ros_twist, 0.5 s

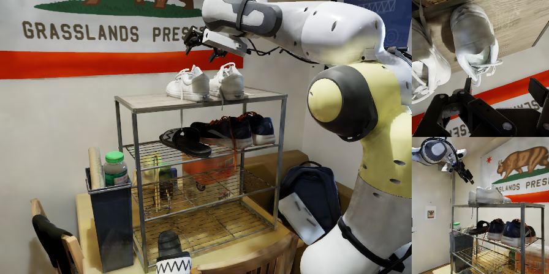R 671 64 781, 75 15 -64, 7 95 30, 83. Camera -314 474 818, 88 -39 -29, -41 -91 0

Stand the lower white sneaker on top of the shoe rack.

twist: {linear: {x: 0.001, y: 0.000, z: -0.001}, angular: {x: 0.00, y: 0.00, z: 0.01}}
gripper: {position: 0.088}
